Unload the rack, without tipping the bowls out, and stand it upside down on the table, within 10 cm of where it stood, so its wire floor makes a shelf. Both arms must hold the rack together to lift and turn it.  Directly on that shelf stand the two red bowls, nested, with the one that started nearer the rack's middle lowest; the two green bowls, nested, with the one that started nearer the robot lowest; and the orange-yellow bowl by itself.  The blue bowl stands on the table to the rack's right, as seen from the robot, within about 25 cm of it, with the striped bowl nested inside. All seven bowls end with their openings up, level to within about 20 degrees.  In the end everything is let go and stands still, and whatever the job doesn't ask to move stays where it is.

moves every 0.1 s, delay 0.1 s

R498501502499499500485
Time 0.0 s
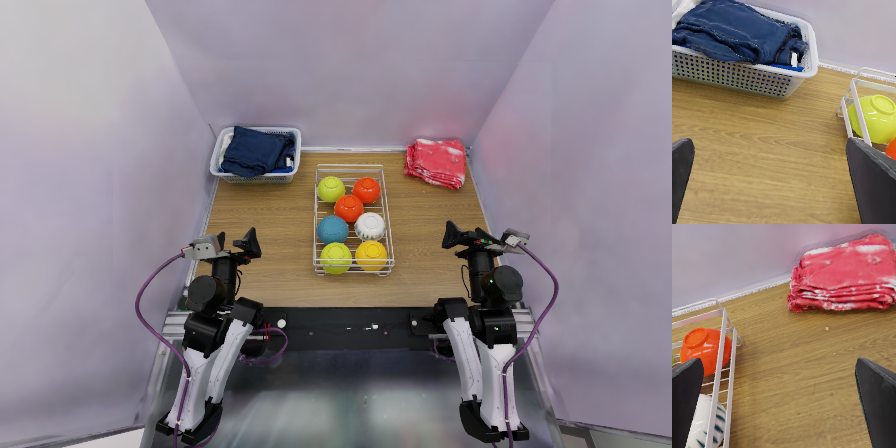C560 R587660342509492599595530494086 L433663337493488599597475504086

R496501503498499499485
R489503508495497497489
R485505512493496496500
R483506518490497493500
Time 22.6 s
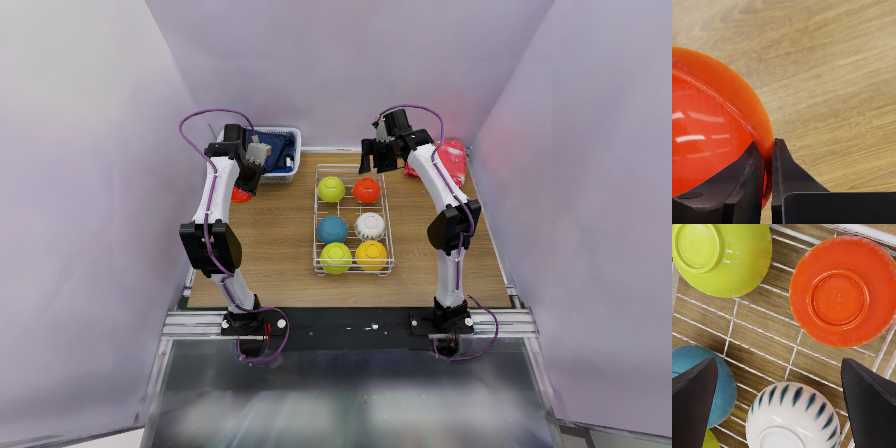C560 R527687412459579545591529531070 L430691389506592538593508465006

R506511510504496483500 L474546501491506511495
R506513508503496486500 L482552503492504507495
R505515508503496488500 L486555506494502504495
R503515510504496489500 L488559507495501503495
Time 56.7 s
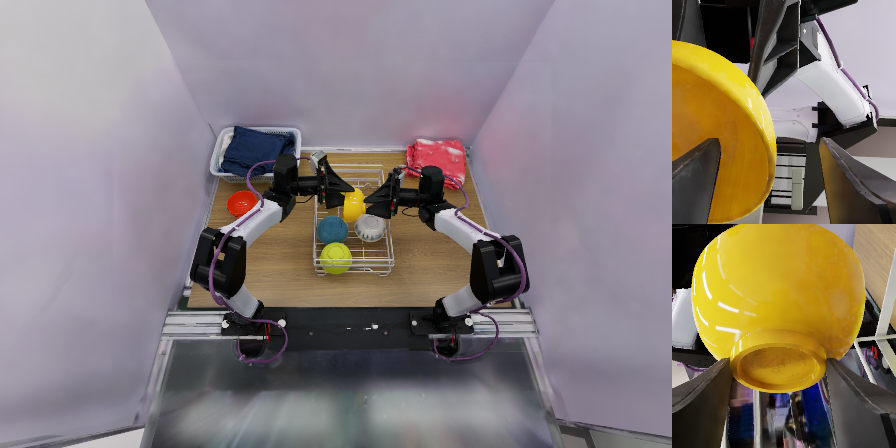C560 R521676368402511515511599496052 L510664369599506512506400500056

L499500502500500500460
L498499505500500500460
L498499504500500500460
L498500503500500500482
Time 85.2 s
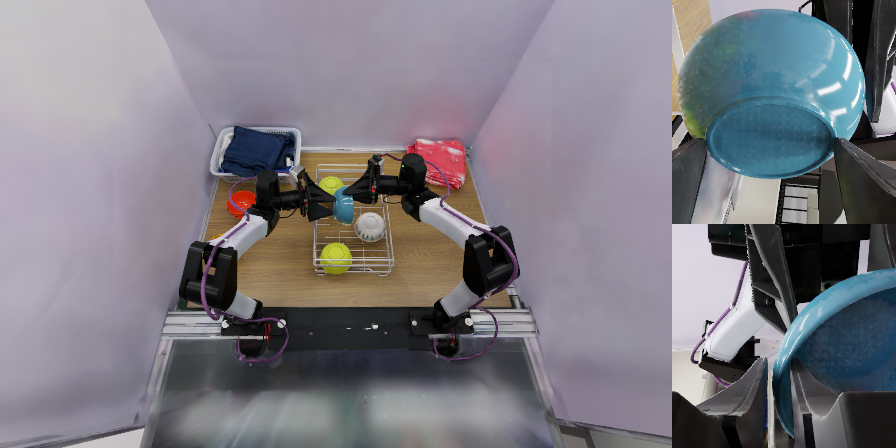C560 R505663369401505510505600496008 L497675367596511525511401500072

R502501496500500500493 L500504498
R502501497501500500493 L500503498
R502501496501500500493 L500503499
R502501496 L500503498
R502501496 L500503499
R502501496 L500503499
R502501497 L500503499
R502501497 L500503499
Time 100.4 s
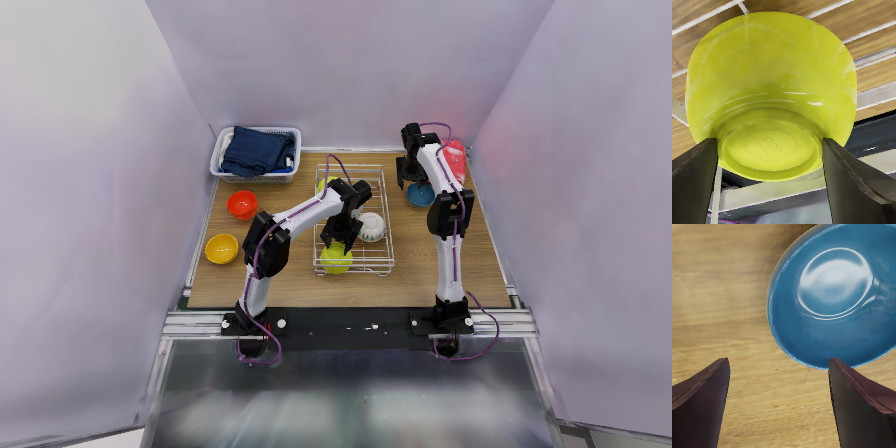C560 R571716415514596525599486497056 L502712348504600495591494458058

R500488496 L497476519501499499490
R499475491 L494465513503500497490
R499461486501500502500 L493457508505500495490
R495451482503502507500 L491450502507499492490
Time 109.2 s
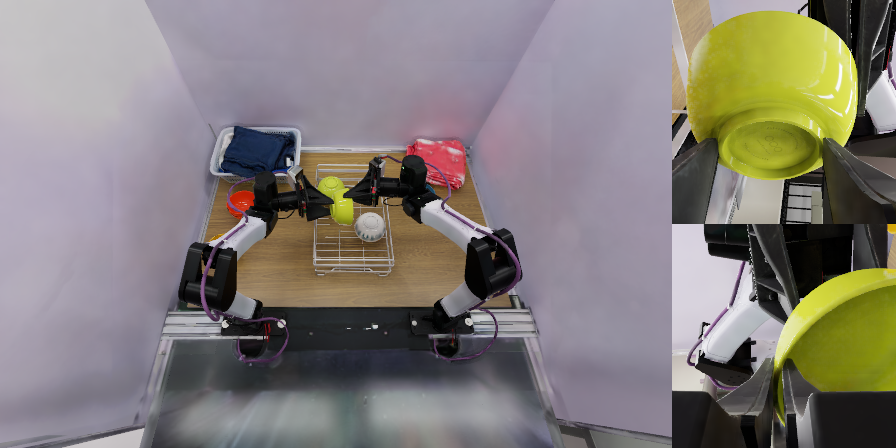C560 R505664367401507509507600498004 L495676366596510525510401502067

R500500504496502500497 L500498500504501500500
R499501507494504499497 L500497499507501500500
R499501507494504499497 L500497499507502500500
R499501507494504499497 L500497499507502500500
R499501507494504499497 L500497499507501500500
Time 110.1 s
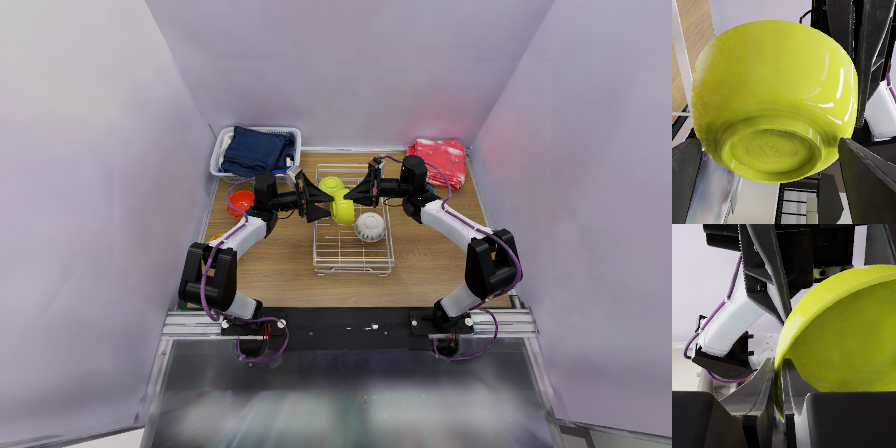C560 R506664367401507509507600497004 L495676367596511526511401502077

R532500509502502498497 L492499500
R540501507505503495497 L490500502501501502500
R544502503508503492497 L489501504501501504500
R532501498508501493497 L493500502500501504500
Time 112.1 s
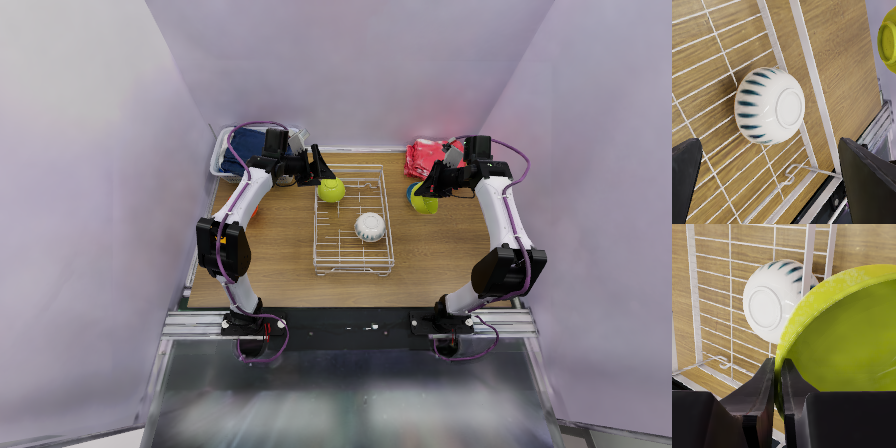C560 R565679382447572546582556507004 L492678395576551541564428472077

R537518507499495478497 L501522508499500518500
R537518506498494478497 L500522507499500518500
R540518506497493477497 L500522508499500519500
R533514508498494481497 L502517507499500516500
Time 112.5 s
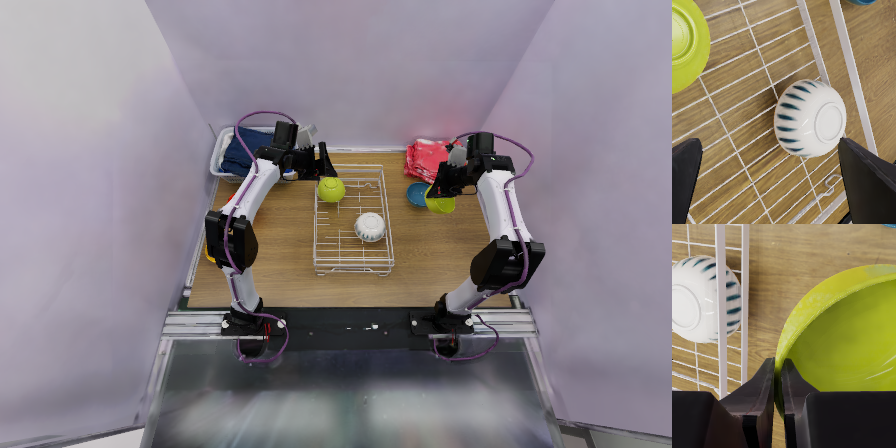C560 R576684383464582544593536508004 L492680401566561544575441468077

R538516509497493480497 L503518508499501517500
R541518507495492479497 L502520507499501518500
R536514507496493482497 L501518506499500516500
R540516507495492481497 L502520506499501517500
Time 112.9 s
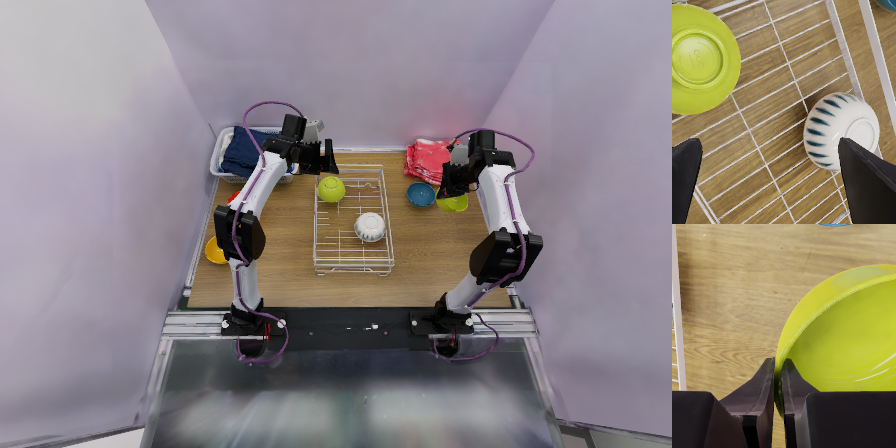C560 R586688385478589541598519511004 L493681406558567547581454465077

R542516506494491480497 L502520506499501518500
R537513506494491482497 L502517506499501516500
R539518507494491482497 L502519507500501517500
R540522506493490482497 L500521506500500518500
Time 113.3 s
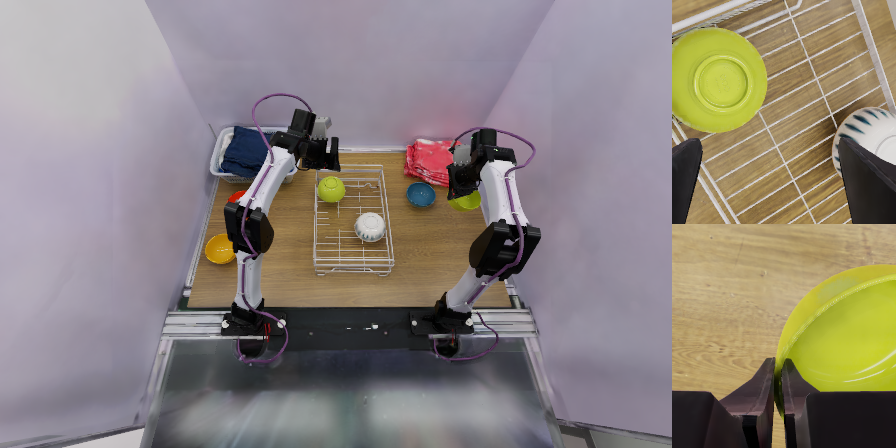C560 R596692387491593536599503516004 L494683411550571549586466461077

R533519506494492485497 L500517505500500516500
R530527509494493487497 L501518505500500516500
R526535512496493489497 L501520505501500516500
R521534512497494491497 L501518504501500515500
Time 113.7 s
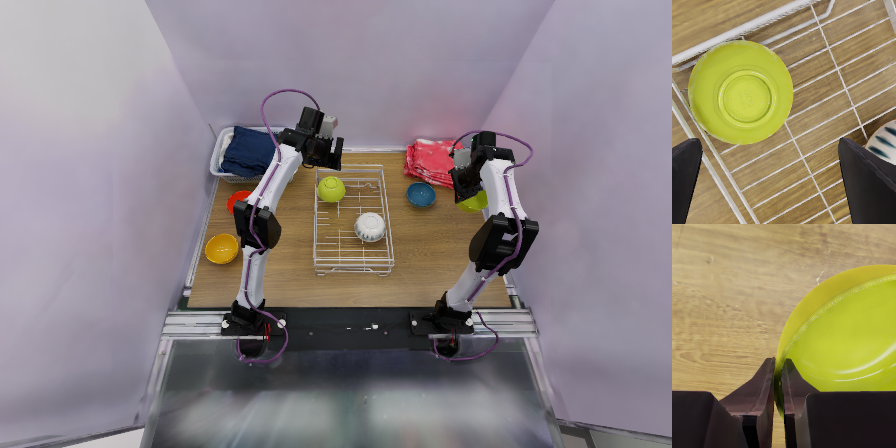C560 R604698388502595531597491522004 L495684416540574553589481459077

R516544511497495493497 L501523502500500514500
R511550511497496495497 L501524502499500513500
R508553512498497497497 L501525502499500512500
R506552512498497498497 L501526502498500511500
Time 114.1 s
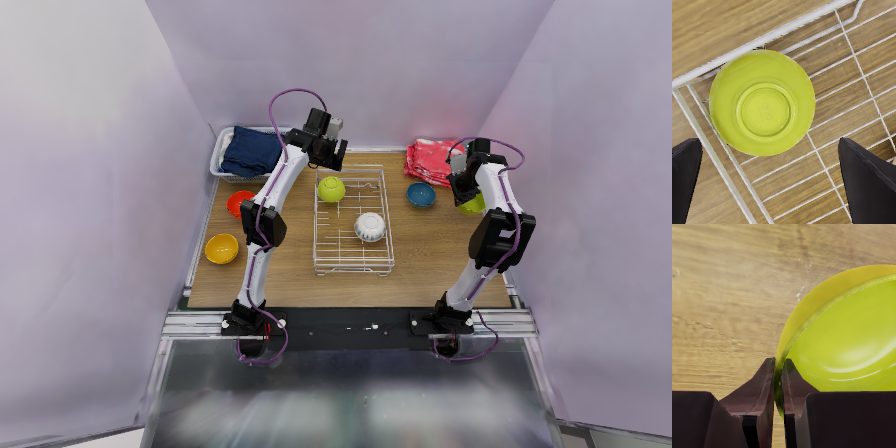C560 R607709390505596529596487524004 L495688418534576555590491457077

R505547512499497498497 L502527500498500509500
R505540511500497498497 L503524499498500508500
R504534509500497498497 L503522498498500507500
R504530507500497498497 L504523498497500506500
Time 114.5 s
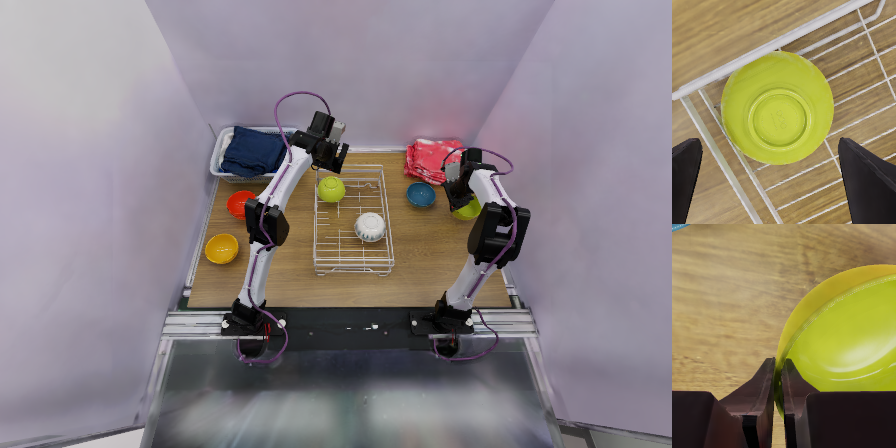C560 R608720392506596529596487524004 L495692419530578556590497457077

R503527504499497498497 L504527498496500505500
R503525502498497499497 L504529497495499505500
R502524501497497499497 L504529497495499505500
R502523500497497499497 L504526497496499505500
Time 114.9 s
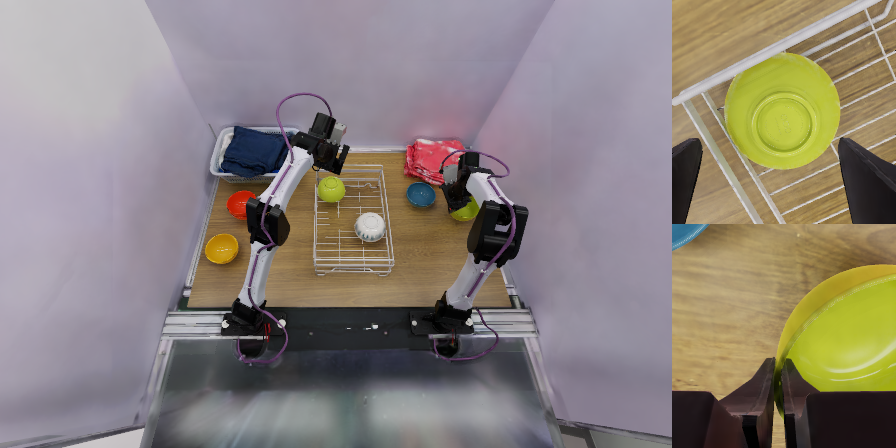C560 R608723393506595531596486524004 L494694420528579555590498456077

R501522498497497499497 L505526496496499504500
R501521497497497499497 L505526495495500504500
R501519498497498499497 L505525495495500504500
R501517498497497499497 L505521495496500503500
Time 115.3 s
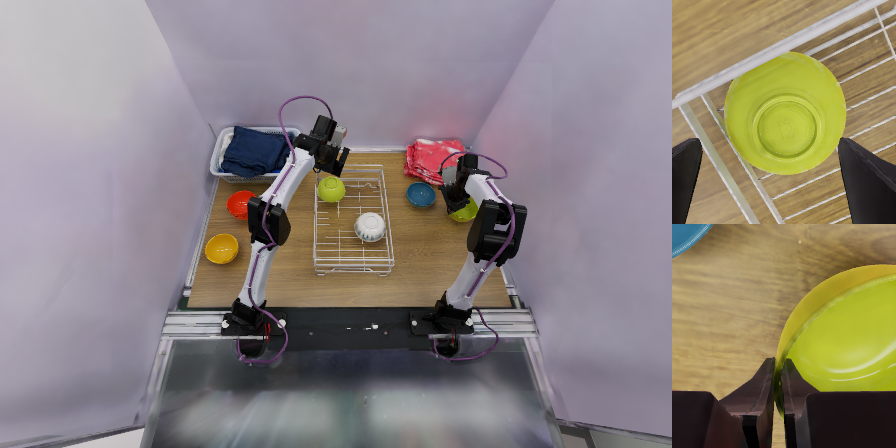C560 R608725393506595531596486524004 L494697420527579554590499456077

R502516498496498499497 L505518495497499503500
R501516497496498499497 L505515495497499502500
R501516496496497499497 L505514494497499502500
R501515497496497499497 L505512494497499502500
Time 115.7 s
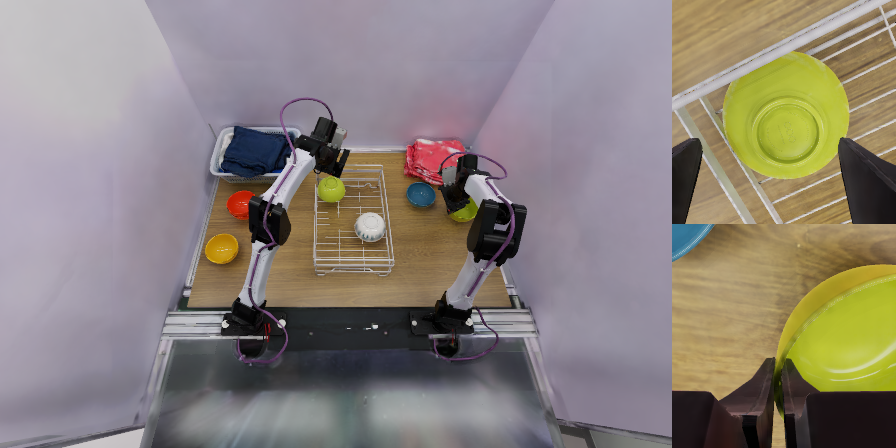C560 R608726394507595531596486524004 L495699421527580554590499456077

R501513497496498500497 L505512494497499502500
R501509497497498500497 L504511494497499502500
R500503499 L502510495497499502500
L499508497498499501500
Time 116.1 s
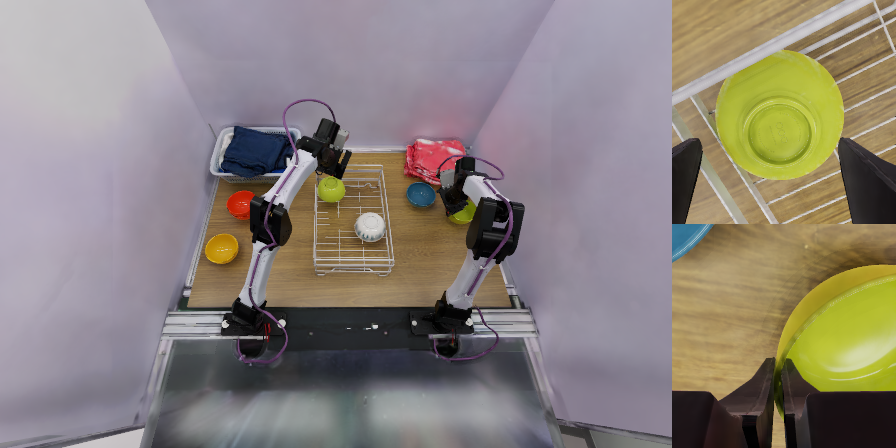C560 R608730393506596528595486526004 L496700419526581553590500455077

L497506499
L497504499
L499498501
L500497501
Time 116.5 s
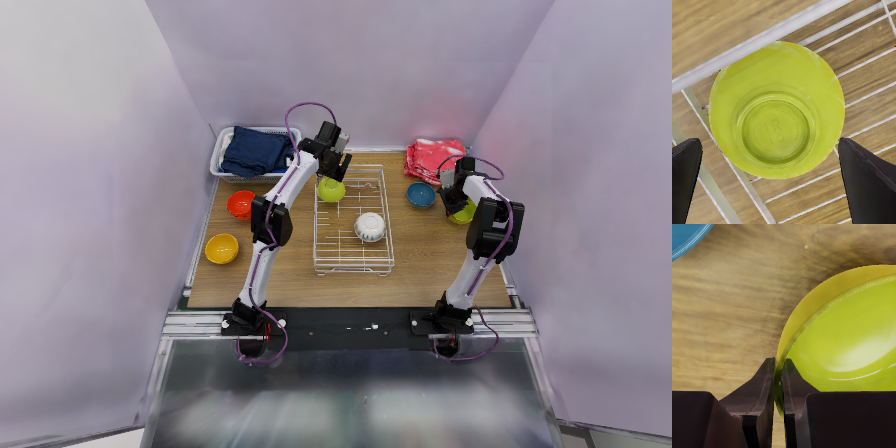C560 R608730393506596528595486527004 L496703418525582551590501456077

L501496501
L500497501
L501497501
L500497501
L501497501
L500497500
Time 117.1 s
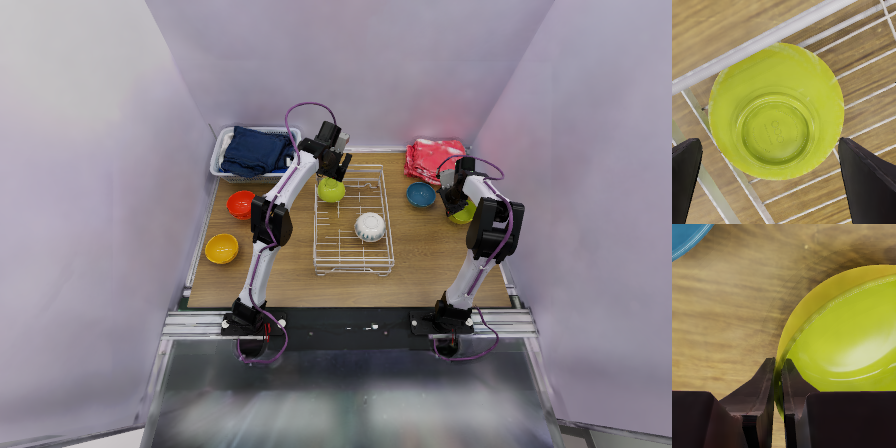C560 R608730393506596528595486527004 L496703419525582552590500456077

L501497500
L500498500
R500500499500501500531 L501499500500500500493
R500500499500501500531 L501501500500500500493
R500500499500500500527 L501504500500500500495
L501507500
R500498499 L501510500
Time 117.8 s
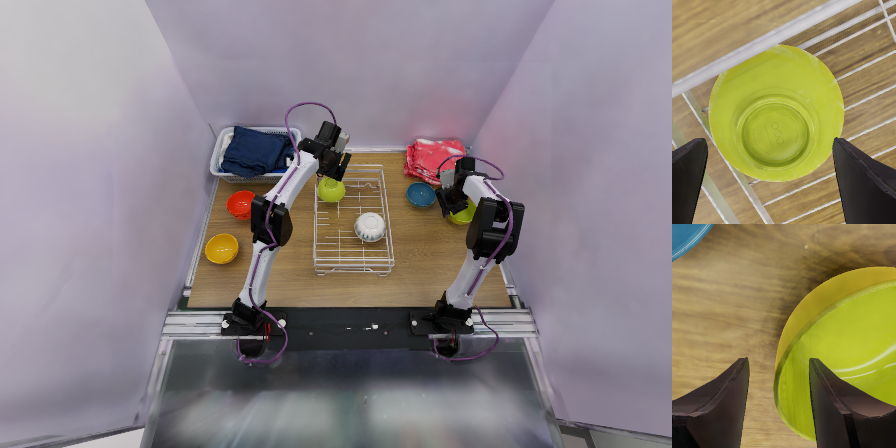C560 R608730393506596528595486527034 L496704419525582552590500456071

R500497499 L501509500
R500490498 L500506501
R499483497 L500505502
R499474496 L500502501
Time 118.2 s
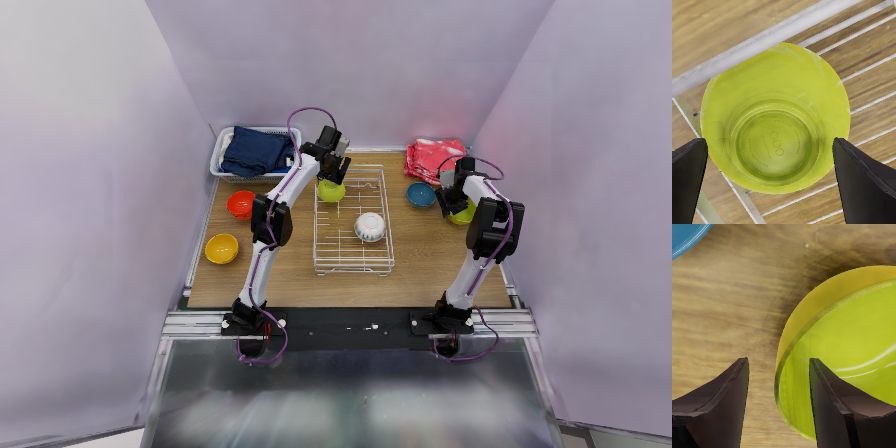C560 R608730392506596527595487527034 L496710418524583550590500456071

R500466498 L501495502503500499500
R500460501504500499500 L501491502503500498500
R501457503505500499500 L500491501
R501461504506500499500 L499492500
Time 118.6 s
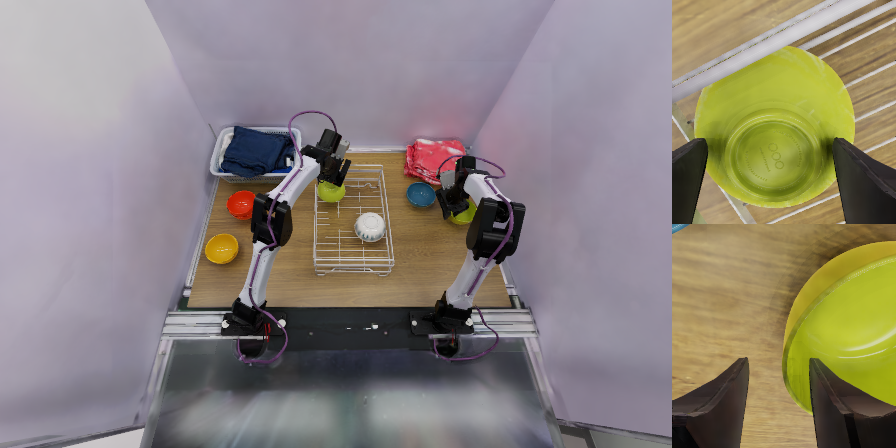C560 R608727390505597523595488528034 L496711419524583550590500456071

R501464504505500499500 L500492499
R501469503505500499500 L500493499
R501469503505500499500 L500493499
R501469503505500499500 L499494499
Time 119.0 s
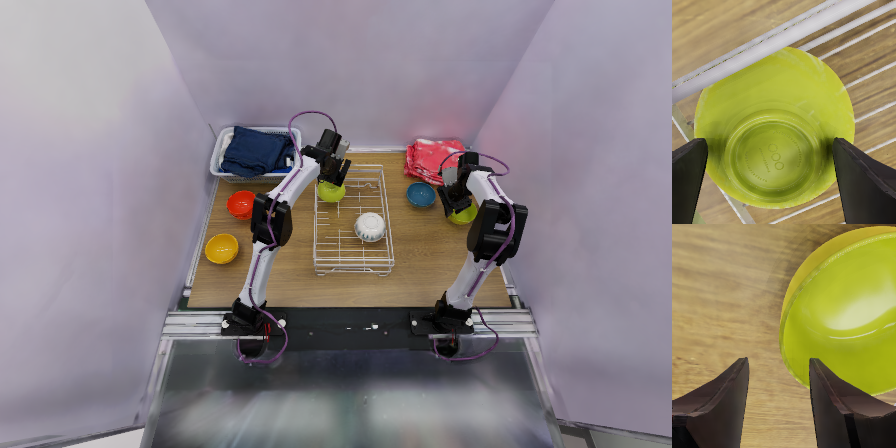C560 R608723390505597523595488528034 L496711419524583550590500456071

R501467504506500499500 L500494499
R501467505506500499500 L500494499
R501470505506500499500 L500494498
R501473505506500499500 L499494499
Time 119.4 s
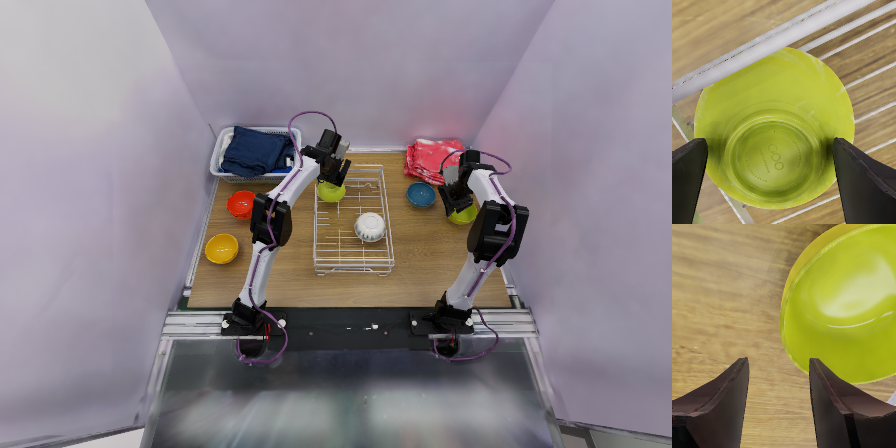C560 R608720389505597523595488528034 L496711419525583551590500456071

R501476505506500499500 L500495499
R501477505506500499500 L500495499
R501477506506500499500 L500495498
R501477506506500499500 L499495499
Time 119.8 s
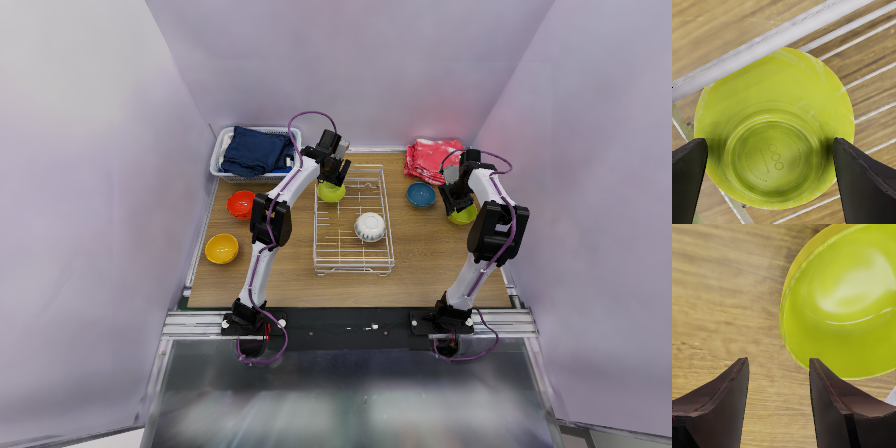C560 R608719389505597523595488528034 L496711419525582551590500456071

R501479506506500499500 L499495499
R501485505505500499500 L500495500
R500495502 L500496500
R500502500 L500497500
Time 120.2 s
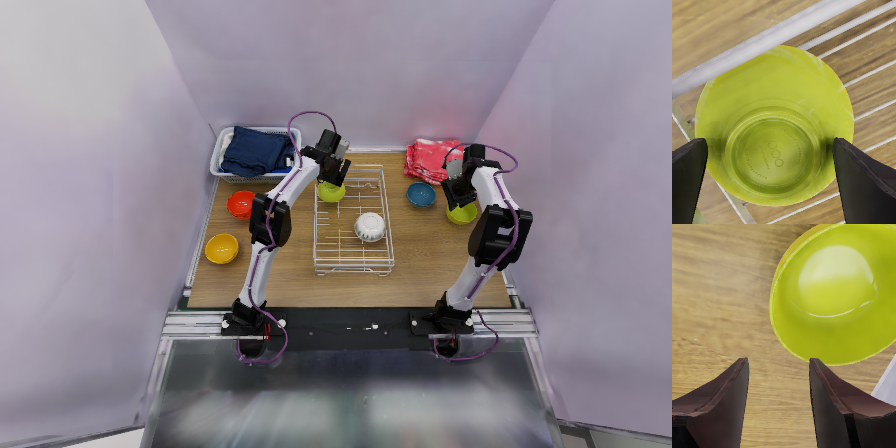C560 R608712391506595529595485527034 L496711419525582551590500456071

R500505500 L500497500
R500505500 L500497500
R500505500 L500497500
R500505500 L500498500
R500505500
R500505500
R500505500
R500504500 L500498500
R500504500 L501498501
R500504500499500500522 L501498501501500500460
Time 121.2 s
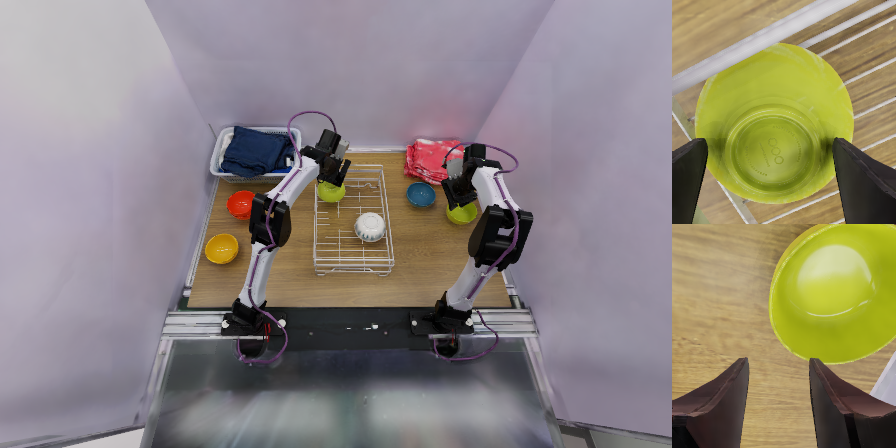C560 R608712391506595529595485527034 L496711419525582551590500456071

R500505500499500500522 L501499501501500500460
R500504500499500500516 L501500500500500500460
R500503500 L500501500500499501460
L500501501500499501460
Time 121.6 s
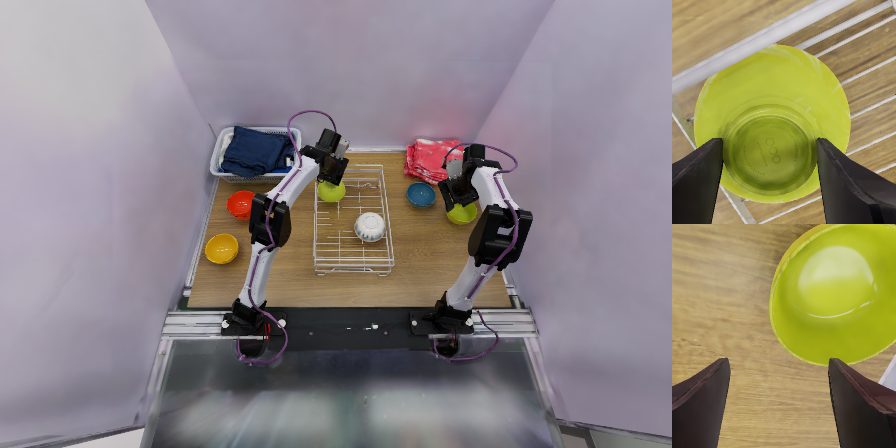C560 R608713391506596528595486527056 L496710418525582551590500456052

L500501501501499501460
L500500501
L500500501
R500494498 L500497500
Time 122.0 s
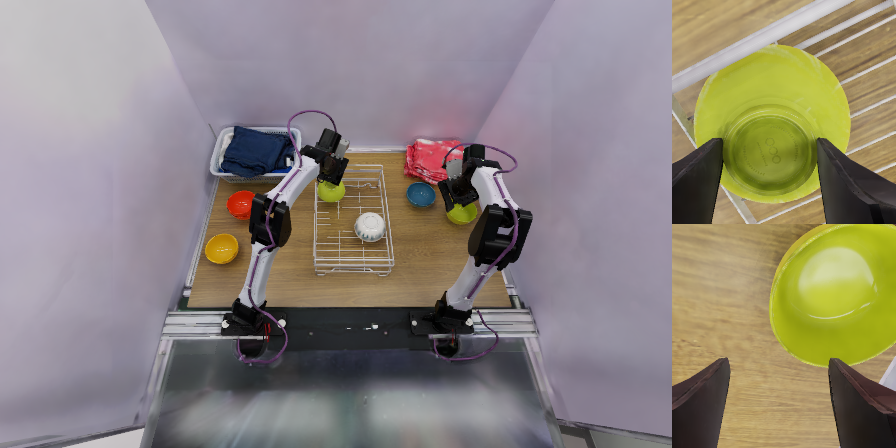C560 R608713391506596528595486527056 L496710418525582551590500456052

R500488496 L501494498
R499475491500501501500 L503488495
R498462487 L504483493
R492450485503503505500 L506476490
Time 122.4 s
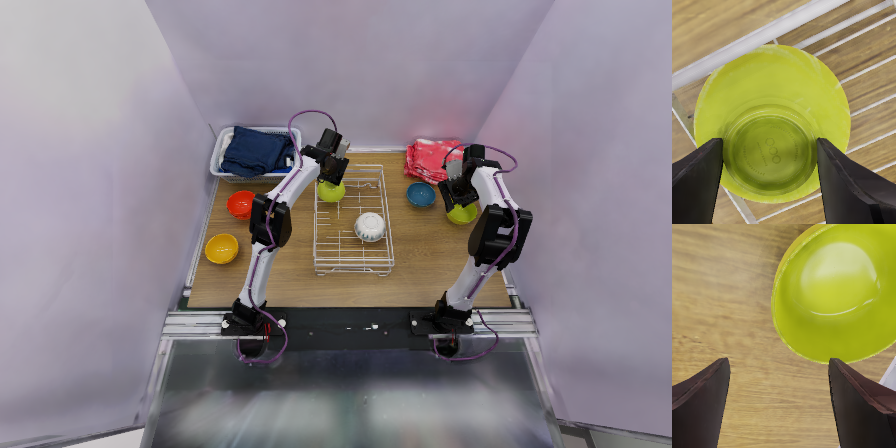C560 R608713390506596527595487527056 L497709418524582552590501457052

R487443483506505508500 L507471489
R478446481508508514500 L507462488501500498490
R470452482509510519500 L505456488502500497490
R463461484510511524500 L501455487501499495490
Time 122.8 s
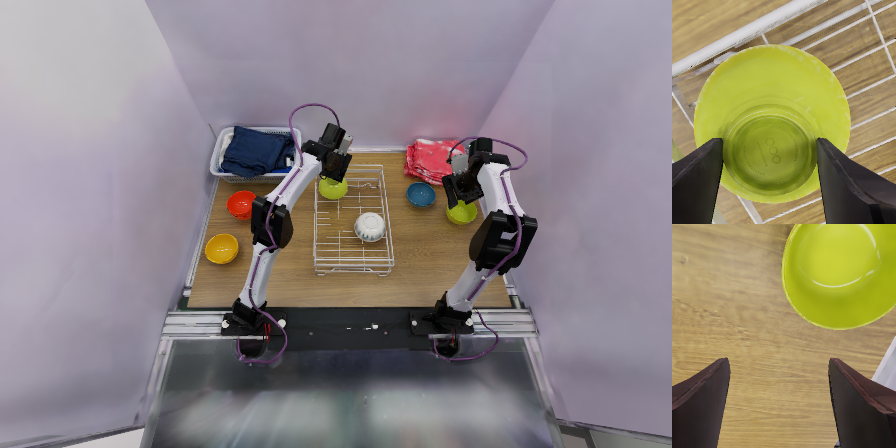C560 R605702387502596530597491523056 L499700416524581553590501456052

R459467486510512527500 L498457485500499493490
R456471486509512529500 L496462482497498489490
R454475485507511530500 L496467479494497485490
R454476488507510530500 L497475476492496480490
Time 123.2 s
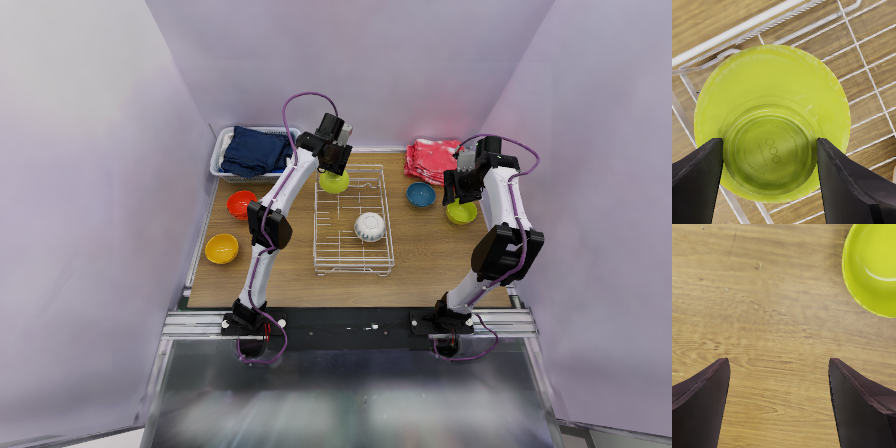C560 R595694383484591539599513511056 L499686412529578555591496458052

R454476490508509531500 L494483476490495477490
R454475490508507532500 L493491476489494475490
R454472491508506532500 L497491481491494472490
R454470492507505533500 L502491482494494470490
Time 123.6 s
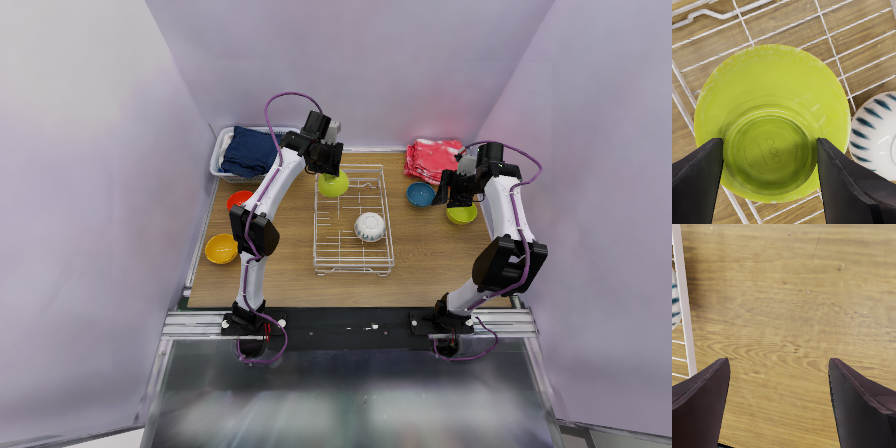C560 R585691380468584543594534504056 L495682404538577551591478465052

R454470493507504533500 L504490482495495469490
R453470492506502533500 L505488482496495468490
R453469491505500533500 L506485483497495467490
R452467491504498533500 L506486483497495466490
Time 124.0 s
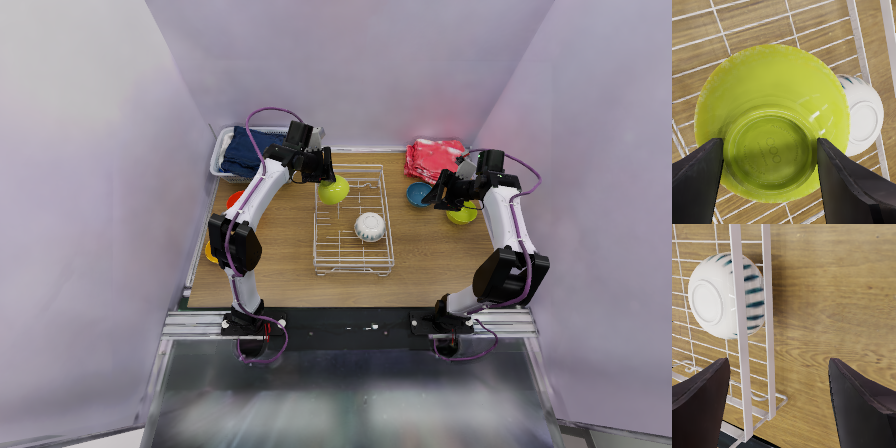C560 R573686378448570549579561498056 L492680395553569549584452476052

R451466490504496534500 L506487482497495466490
R449466488503494534500 L507487481497495467490
R449465487502492533500 L507487481497495467490
R450463487501491532500 L507487480498496467490
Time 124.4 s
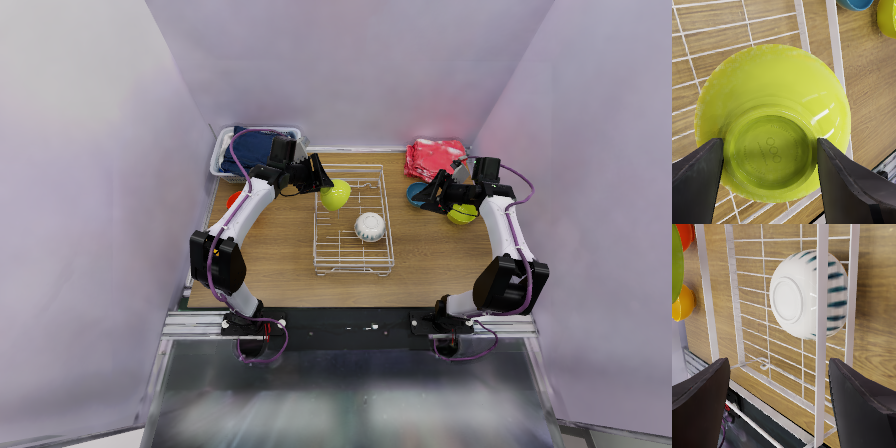C560 R563682376433555550562578497056 L491679388564557551572433485052

R451463486501489532500 L506488480498496467490
R452463485500488531500 L506488479497496467490
R453463483499486530500 L506487479497496467490
R455461483498485528500 L506487478497496468490
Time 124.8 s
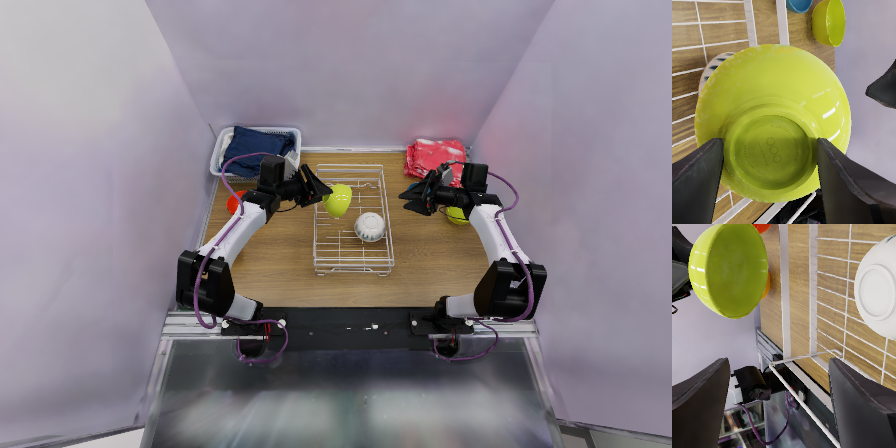C560 R550677374418536544539592497056 L491679379573541555552415494052

R456461483498484527500 L505487477498496468490
R455464483499485523500 L505487479498496471490
R453467484499485520500 L506488481499497473490
R466474487500489514500 L506488488500499480490
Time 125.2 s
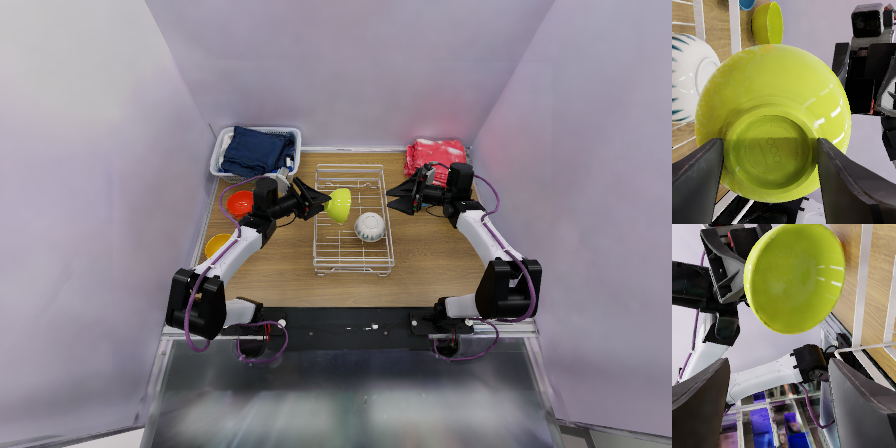C560 R537670371407518533517598496056 L491678371577524560529404502052

R466480491500492510500 L506491492501500485490
R464486493499495507500 L505494495501500489490
R466490495500496505500 L504498495501500492490
R463493497500498503500 L503502496500501495490
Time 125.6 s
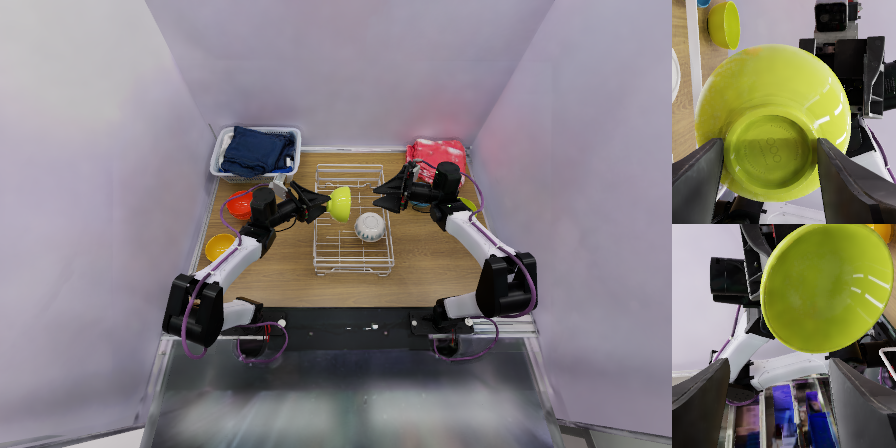C560 R524665368403509524508600495056 L492675368578512561514401502052

R468493502 L502503498500501497490
R470492504 L502505499
R477490504503502502500 L502506499
R480486504504501502500 L502507499
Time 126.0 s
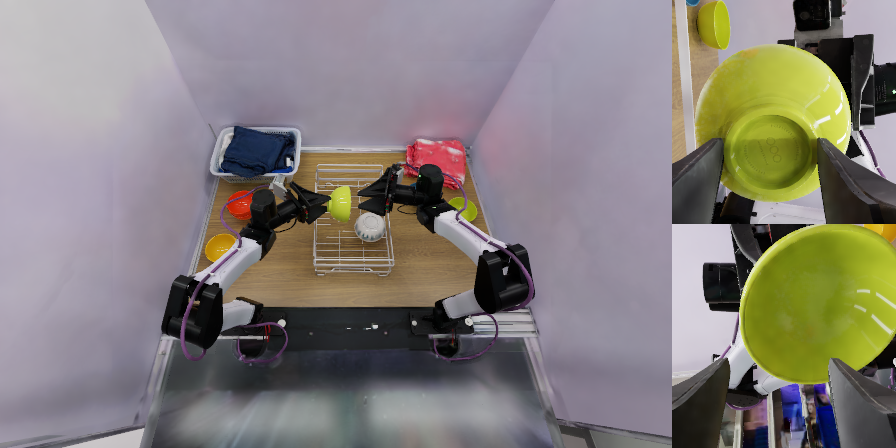C560 R516668367403510523508599492056 L492674368578511561512401502052

R483482505505501502500 L502507499
R483481505506501502500 L502507499
R485482503505500502500 L502505500
R487484502505501502500 L501505501
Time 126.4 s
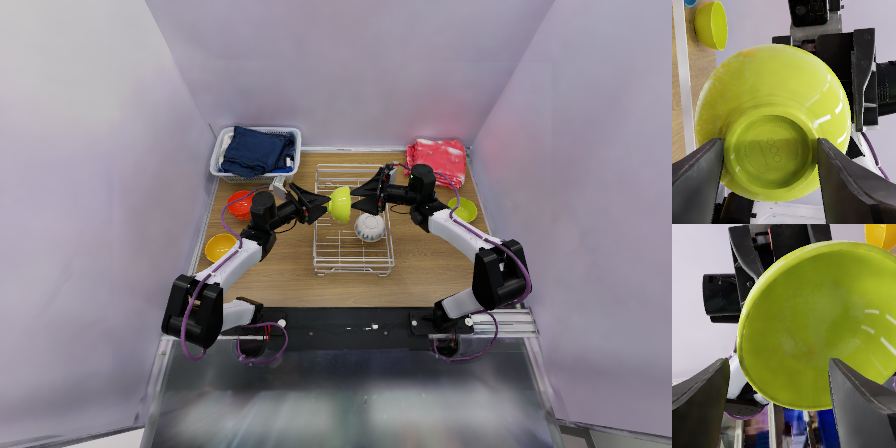C560 R511667368403510523509599492056 L492674368578509562511401501052

R490484502505501502500 L501504501
R489484502505500503500 L500503500
R489483502505500503500
R488483502505500503500
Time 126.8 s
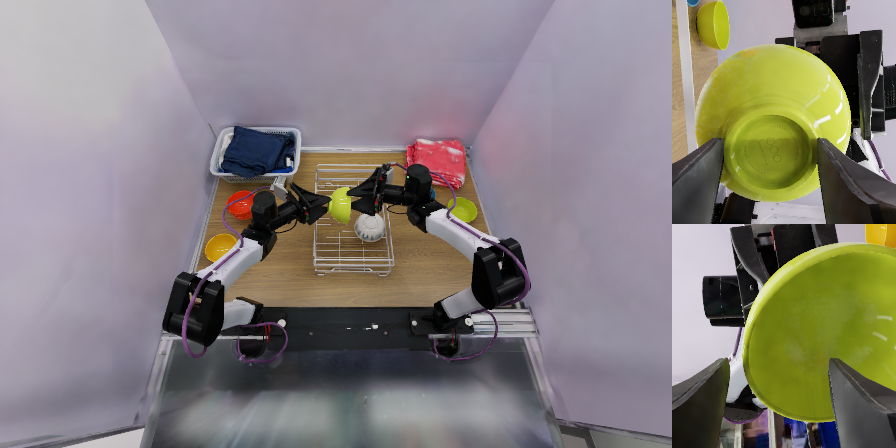C560 R509668368403511524509599492056 L492676368578510561511401502052

R491483501505499503500
R493481501506499503500
R495482502506499503500
R496482501506500503500
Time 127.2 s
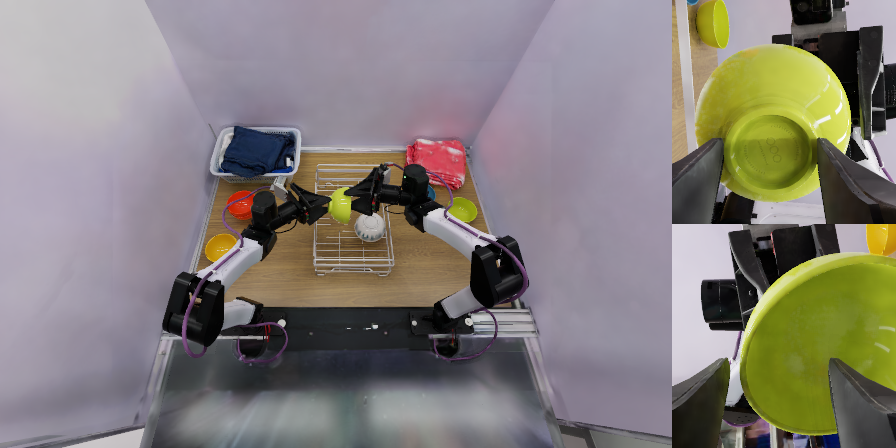C560 R507668369403511524509599491056 L492675368579510561511401502052

R496482501505500503500
R496483500505499502500
R497484499505499502500
R498489499504499502500
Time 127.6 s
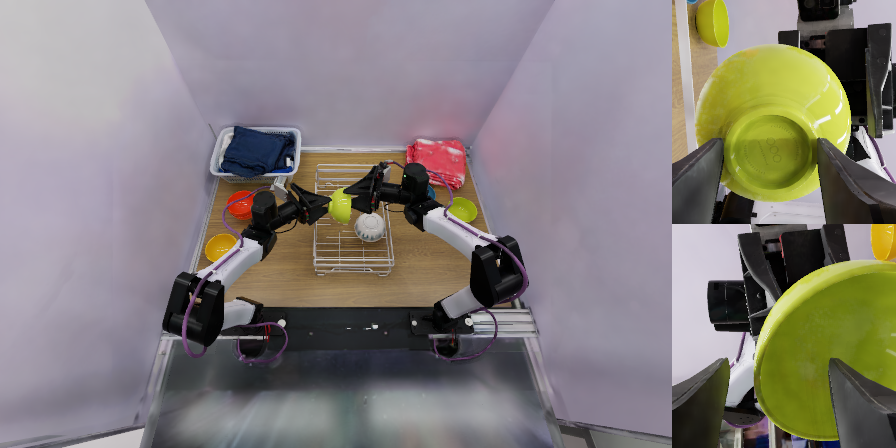C560 R506665369403509524507600494056 L492675368579510561511401502052

R499496499
hold
hold
hold
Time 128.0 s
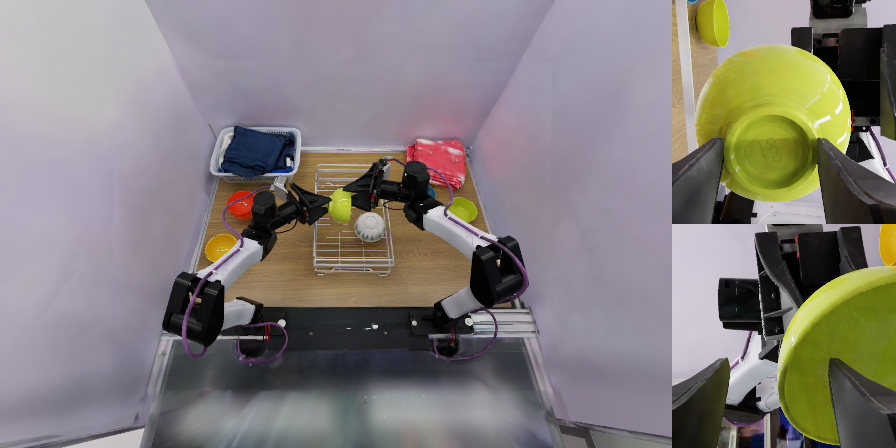C560 R506663369403507524506600497056 L492676368579510561511401502052

hold
hold
R500502499499500499460
R499502499499500499460
R499502499499500499460
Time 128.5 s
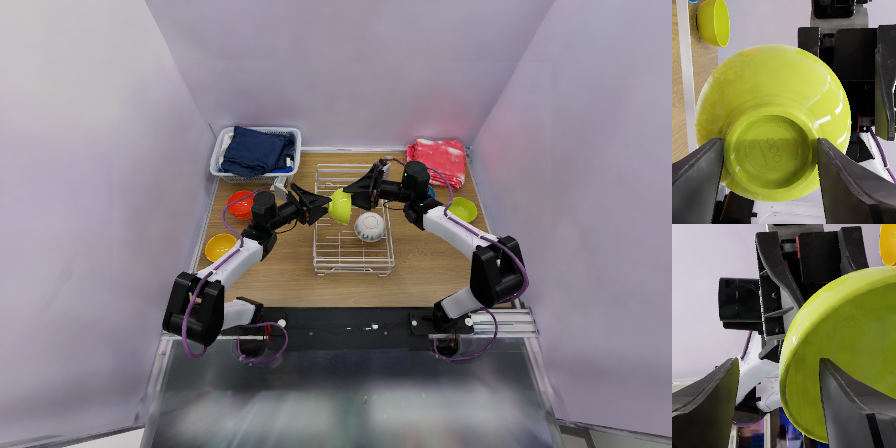C560 R506663369403507524506600497018 L492676368579510561511401502052

R500502500499500499483
R500502500499500500489
hold
hold
